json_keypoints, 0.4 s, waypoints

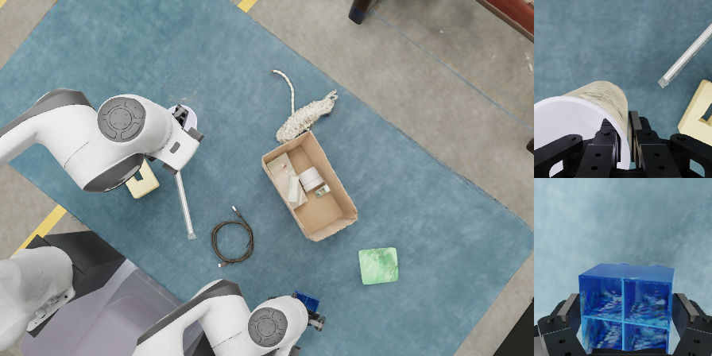R 360 -306 98, 8 -26 -96, -32 91 -27, 64. L 488 165 258, 9 1 -100, -99 -5 -9, 7. Camera 489 -91 1307, 5 4 -100, 64 -77 0
{"right": {"points": [350.1, -275.1, 213.0, 373.6, -344.6, 109.1, 346.8, -268.0, 86.0]}, "left": {"points": [476.6, 163.7, 378.0, 474.3, 164.6, 257.3, 501.0, 165.8, 259.7]}}

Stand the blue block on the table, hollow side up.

{"right": {"points": [352.3, -273.2, 188.1, 374.7, -337.9, 82.8, 350.7, -270.6, 62.5]}, "left": {"points": [476.5, 163.0, 378.3, 474.2, 163.8, 257.6, 501.0, 165.1, 260.1]}}
